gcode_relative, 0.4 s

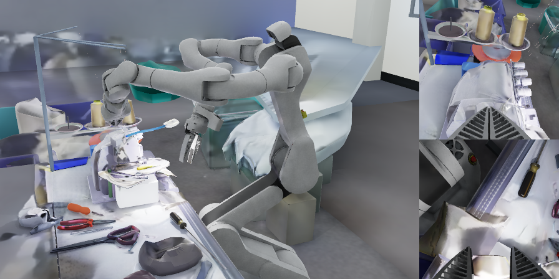R 204 -6 173, 37 22 -90, 60 69 41, 49. L 474 -23 330, 9 -76 -64, -95 -25 17, 0. Base. Camera 339 1676 871, -13 -93 -34, -99 13 0

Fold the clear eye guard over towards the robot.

T1 G91 G1 X0.0 Y0.0 Z0.0 A0.0 B0.0 C0.0 S50.4
T2 G91 G1 X4.1 Y-46.8 Z-13.5 A-0.3 B-0.2 C0.0 S0.0
